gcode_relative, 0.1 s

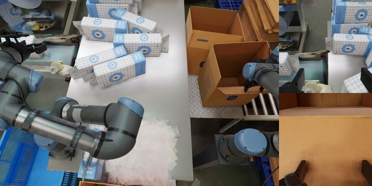R 331 -628 407, -17 -1 -99, 7 -100 0, 88. L 375 527 748, 85 -1 -52, -2 -100 -1, 88. Camera -201 27 1415, 44 2 -90, 3 -100 -1

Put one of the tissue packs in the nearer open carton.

T1 G91 G1 X-2.5 Y0.0 Z-3.6 A-0.1 B0.6 C0.0 S87.6
